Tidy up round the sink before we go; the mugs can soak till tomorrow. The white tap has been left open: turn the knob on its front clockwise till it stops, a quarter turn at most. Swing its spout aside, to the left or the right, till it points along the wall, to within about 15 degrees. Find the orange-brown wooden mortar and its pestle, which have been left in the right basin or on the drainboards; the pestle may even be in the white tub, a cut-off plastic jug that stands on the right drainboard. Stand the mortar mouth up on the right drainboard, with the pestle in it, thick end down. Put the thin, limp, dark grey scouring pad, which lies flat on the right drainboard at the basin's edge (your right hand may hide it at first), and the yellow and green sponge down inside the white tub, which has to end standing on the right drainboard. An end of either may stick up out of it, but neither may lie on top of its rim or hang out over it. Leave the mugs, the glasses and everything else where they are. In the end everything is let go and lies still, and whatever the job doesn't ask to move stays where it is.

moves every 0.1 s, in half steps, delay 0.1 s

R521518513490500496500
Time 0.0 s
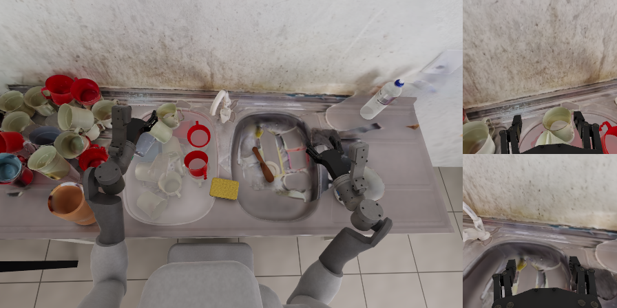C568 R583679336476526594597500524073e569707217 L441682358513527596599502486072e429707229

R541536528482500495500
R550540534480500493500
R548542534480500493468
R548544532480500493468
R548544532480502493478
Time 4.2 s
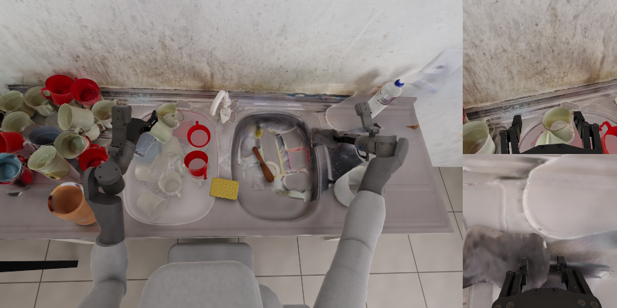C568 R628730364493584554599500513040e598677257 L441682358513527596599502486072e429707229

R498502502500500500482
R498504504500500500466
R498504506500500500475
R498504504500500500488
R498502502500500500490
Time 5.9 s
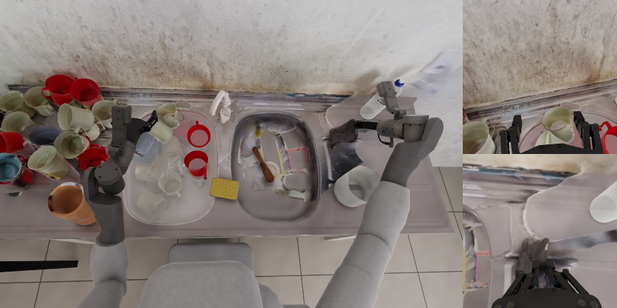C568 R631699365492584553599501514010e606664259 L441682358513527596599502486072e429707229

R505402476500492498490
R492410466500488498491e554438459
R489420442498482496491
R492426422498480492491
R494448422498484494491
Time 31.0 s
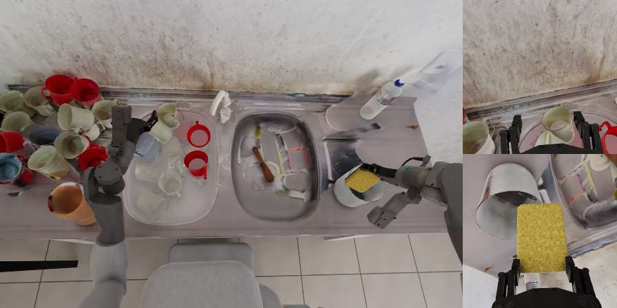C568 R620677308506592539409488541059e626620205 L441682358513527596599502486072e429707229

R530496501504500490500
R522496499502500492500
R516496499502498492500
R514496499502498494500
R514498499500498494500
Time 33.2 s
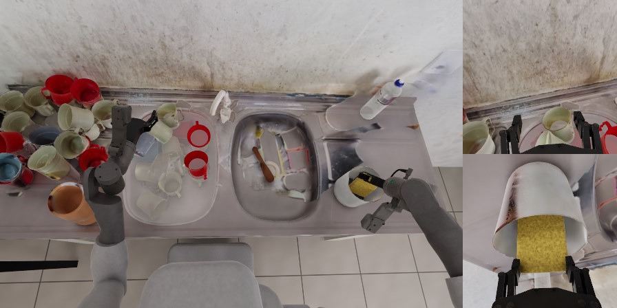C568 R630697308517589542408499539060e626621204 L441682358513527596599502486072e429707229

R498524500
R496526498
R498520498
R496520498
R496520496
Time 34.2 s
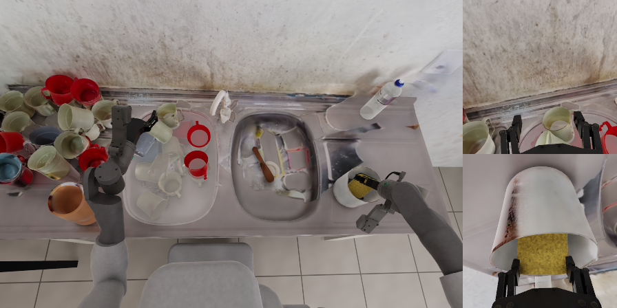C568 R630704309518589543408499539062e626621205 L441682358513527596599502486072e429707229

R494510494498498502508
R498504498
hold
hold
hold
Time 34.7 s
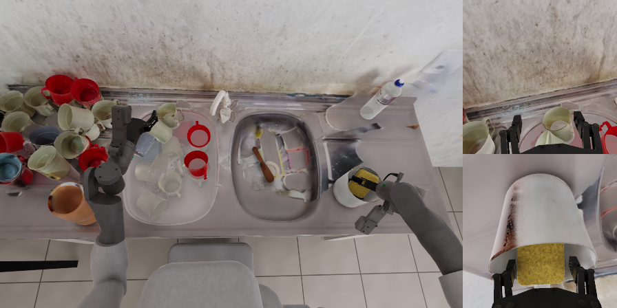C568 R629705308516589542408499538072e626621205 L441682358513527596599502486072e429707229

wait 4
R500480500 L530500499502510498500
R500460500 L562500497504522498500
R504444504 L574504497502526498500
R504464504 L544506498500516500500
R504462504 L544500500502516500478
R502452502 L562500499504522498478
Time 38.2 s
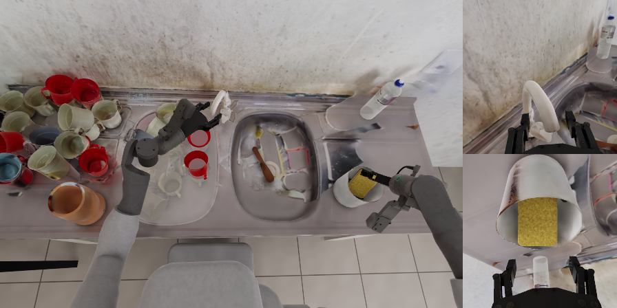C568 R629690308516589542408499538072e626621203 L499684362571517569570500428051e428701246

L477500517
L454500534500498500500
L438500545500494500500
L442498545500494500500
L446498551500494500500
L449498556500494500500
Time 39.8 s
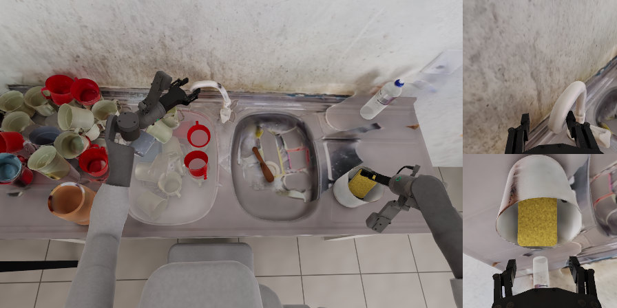C568 R629690308516589542408499538072e626621203 L480684386566517573575500433051e426690260

L497498514500498500500
L497498516
L497498514
L498498508
L498498502
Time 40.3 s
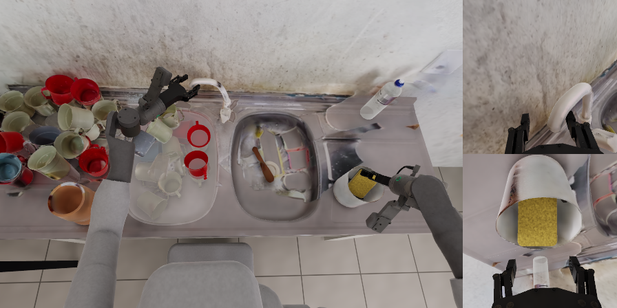C568 R629690308516589542408499538072e626621203 L479684390565517574575500434051e426689262

L500498500
hold
L487494473500498502500
L473492447
L471496445500498504500
L494518458501496518500
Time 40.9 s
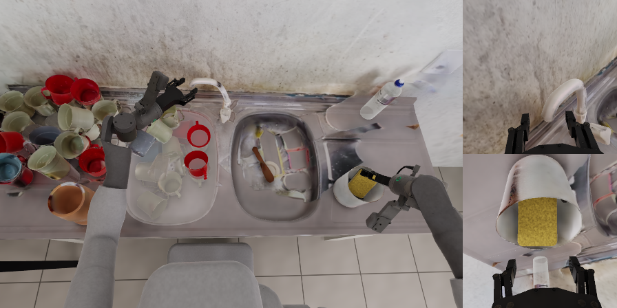C568 R629690308516589542408499538072e626621203 L477683383564518575576501435051e424691258

L514532463501496530500
L534542466500496536500
L541544474500496538500
L549544476502496538500
L549542476502496538500
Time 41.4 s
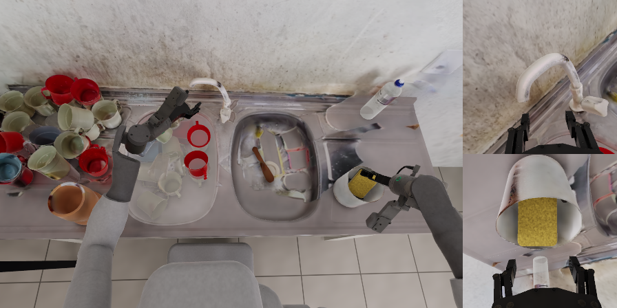C568 R629690308516589542408499538072e626621203 L481692376552534578576524439051e422694253

L557538473500496538500
L557536475500496538500
L563534475502496538500
L561534475502496538500
L565534473500496538500
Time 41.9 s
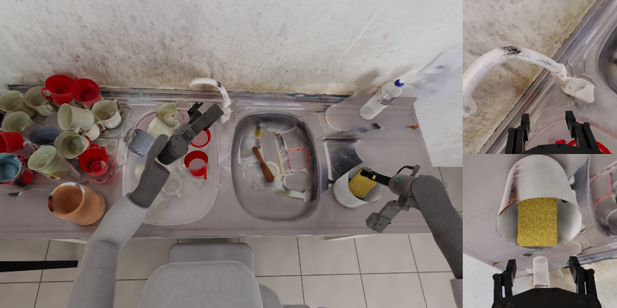C568 R629690308516589542408499538072e626621203 L493702371532549581566550444051e428694257

L561536475500496538500
L561536481502496534500
L554536489502496532500
L538536508499498522500
L521530525498500510500
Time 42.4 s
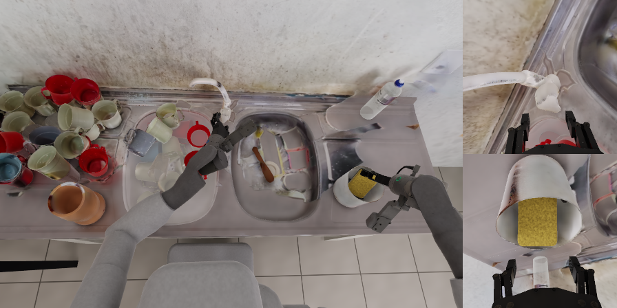C568 R629690308516589542408499538072e626621203 L507711367513555583550568447051e440691262

L507524528
L505518524
L503514520
L501512518
L501512514
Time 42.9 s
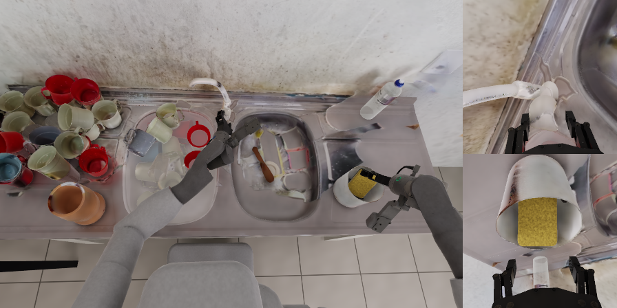C568 R629690308516589542408499538072e626621203 L510716373511555583548570447051e446689265

L501510512
L501508512
L501508512
L501508512
L500504506500498500494
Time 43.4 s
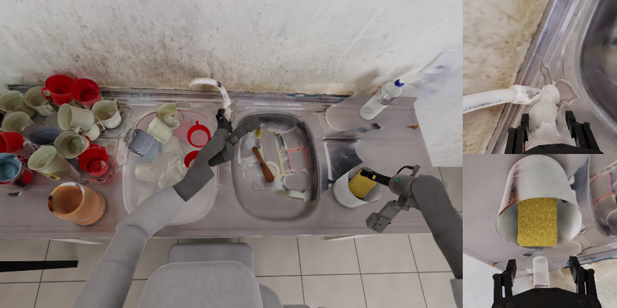C568 R629690308516589542408499538072e626621203 L510718376511555583548570447051e447688265

L500500502500498500494
L500500500500500500488e494494506
L498502500500500502488e492494506
L496502500500500502488
L498506498498500500488
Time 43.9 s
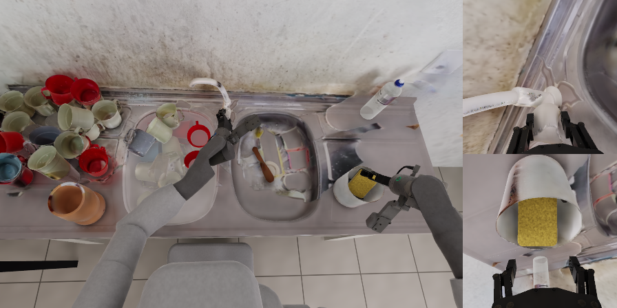C568 R629690308516589542408499538072e626621203 L510718377511554583548571448038e448687266

L500506496498500500488
L500506496498500500494
L500506498498500500494
L500506498498500500494
L500506498498500500504
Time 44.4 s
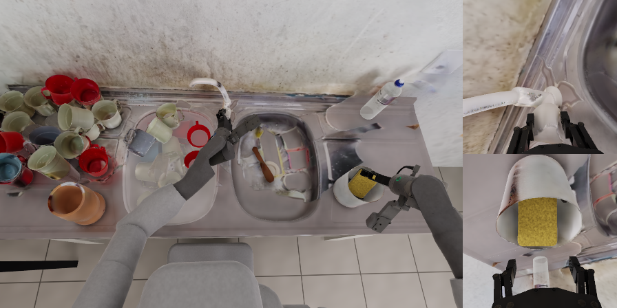C568 R629690308516589542408499538072e626621203 L510718377511555583548570448037e448687266

L500504498
L500504498
L500504498
L500504498
L500504498
L500504498
L500504498
L500504498
L500504498
L500504498
L500504498
L500504498501514524500
L500504498504530546500
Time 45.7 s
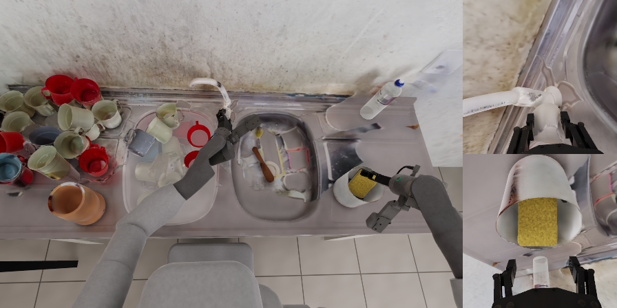C568 R629690308516589542408499538072e626621203 L510718377510555583545572447037e447685267

L498504498507538556500
L498502498507538556500
L498502500507536556500
L498502500509536556500
L498500500509538556500
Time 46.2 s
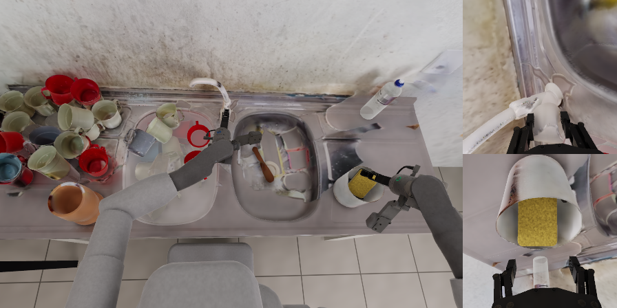C568 R629690308516589542408499538072e626621203 L510718377510555583490583446037e439672276

L498500500507538556500
L498498502507538556500
L498498502509538556500
L498498502509538556500
L500496502509538556500
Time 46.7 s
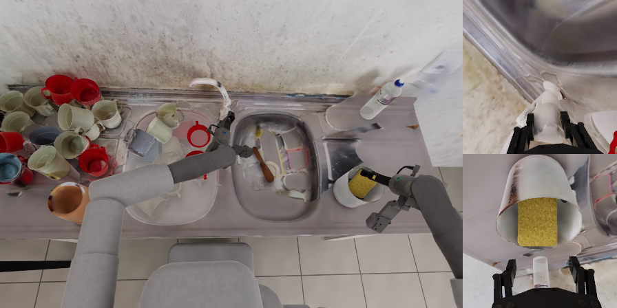C568 R629690308516589542408499538072e626621203 L510719376511555583435567463037e438659282

L500496502506522534518
L502496502502508510518
L506494502502504500513
L506492502
L506492502
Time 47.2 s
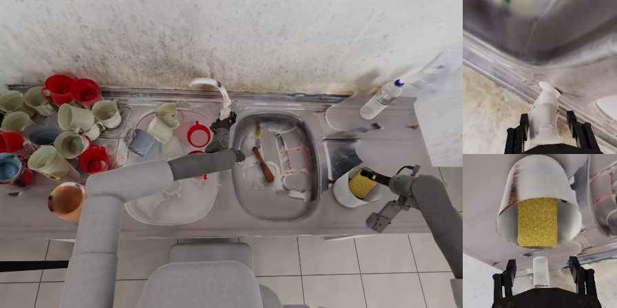C568 R629690308516589542408499538072e626621203 L509719376510556583420553474054e438654283

L506492502
L506492502
L504494502
L502496502
hold
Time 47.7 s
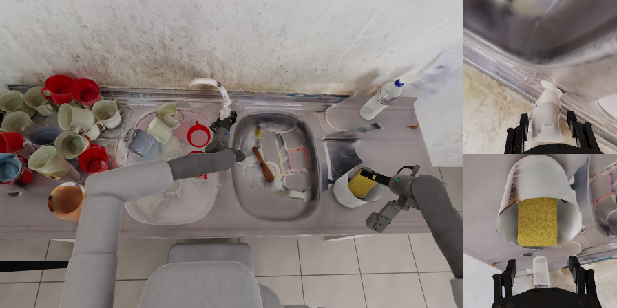C568 R629690308516589542408499538072e626621203 L510719377511555583419554475054e437653283

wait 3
L492474462
L486448425498498500500
L466436423494492490500
L447434440491486482500
L426434455489478478500
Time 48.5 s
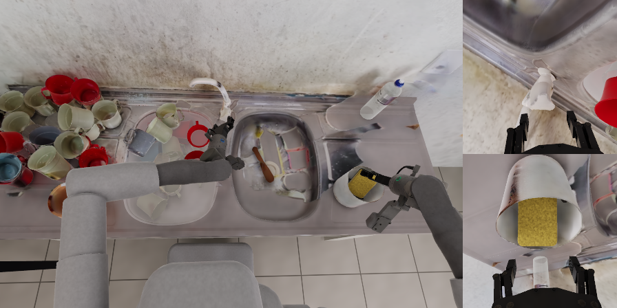C568 R629690308516589542408499538072e626621203 L504709364510557581423556470054e427647283

L424436460489476474500
L420440462489476473500
L420444462487476475500
L428452465489478476482
L439460471491482480482
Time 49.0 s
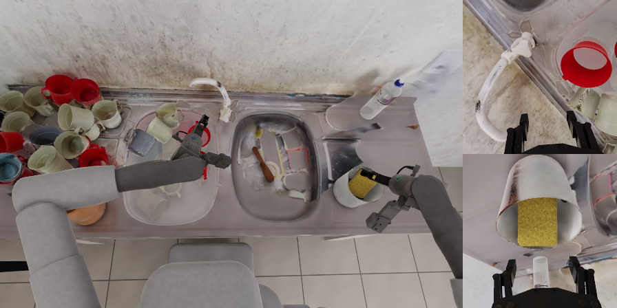C568 R629690308516589542408499538072e626621203 L484694354506565576445566448051e407642275

L445470471491484482488
L443470471491482482500
L440472469489482480500
L443472471491482480500
L441476471491482482500
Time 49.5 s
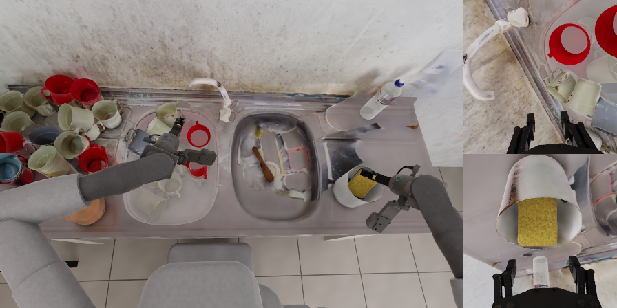C568 R629690308516589542408499538072e626621203 L470686346506570571466568436037e394641266

L440482467489482482500
L447484472491484484500
L447486470491484482500
L442490465489480480500
L442490469491482482500
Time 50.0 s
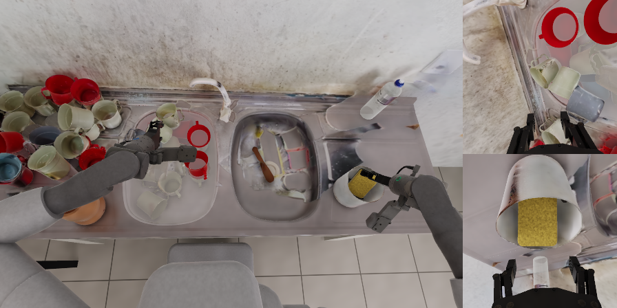C568 R629690308516589542408499538072e626621203 L456682338507575566487566426037e384641254

L444492469491484484500
L440494465491482482500e467492437
L442494467491482482500e471490437
L436494469491480482500
L436496465491480482500
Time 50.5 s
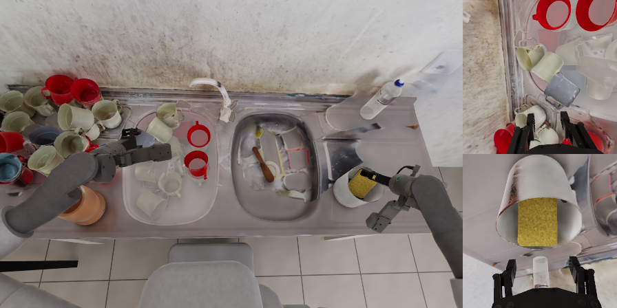C568 R629690308516589542408499538072e626621203 L441680330510579560509560420037e376640239

L438500465491482484500
L440500465489484482500
L438502465489482480500
L438502469491480484500
L438504467491482484500
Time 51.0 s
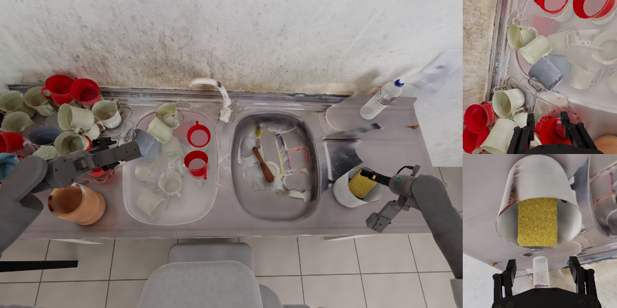C568 R629690308516589542408499538072e626621203 L426679321514582555531549419037e372639221

L438506465489482482500
L438506467491482484500
L440508467491482482500
L436512463489480480500
L438512465489482484500
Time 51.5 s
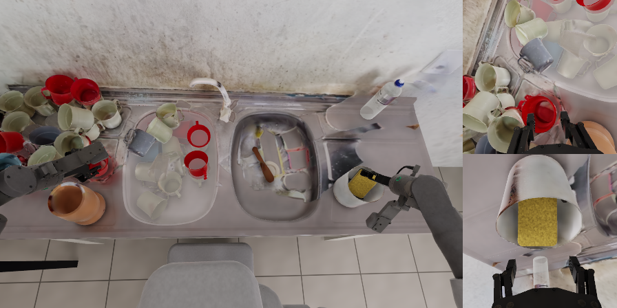C568 R629690308516589542408499538072e626621203 L412680312520584551550536421037e371636205

L440512465489482484500
L440514463489480480500
L440514465489482482500
L440514463489482482500
L440512463489482482500e512482463
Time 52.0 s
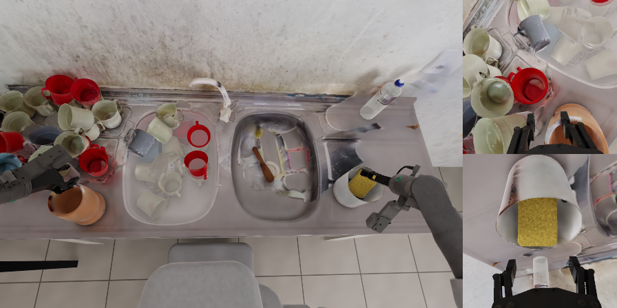C568 R629690308516589542408499538072e626621203 L398683303525585547566520428037e374634193

L442512465491482484500e511482469
L463510478494490490500
L471510481494492492500
L473510481494492490500
L473508481496490492500
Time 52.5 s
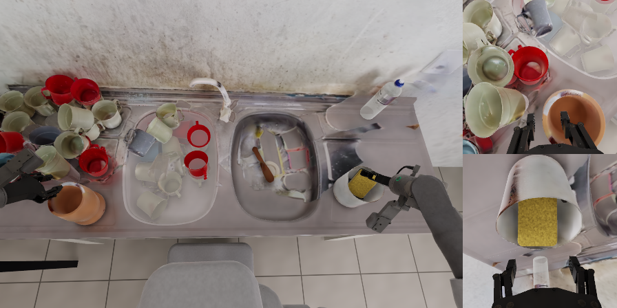C568 R629690308516589542408499538072e626621203 L388685297530584545575509434037e376632188

L477506485496492494500
L481506487496494494500
L483506489496496494500
L486506491496496494500
L488504491498496496500
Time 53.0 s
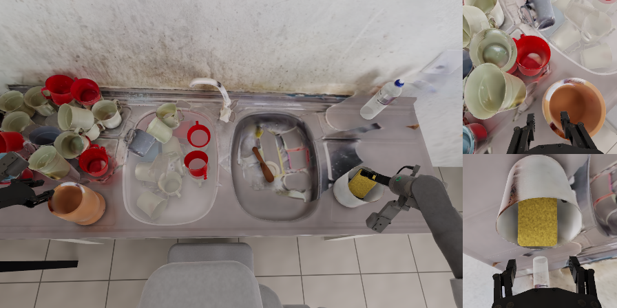C568 R629690308516589542408499538072e626621203 L383686293532584544578503438037e376631186

L488504491498496496500
L490504490498496496500
L494504494
L498504496
hold
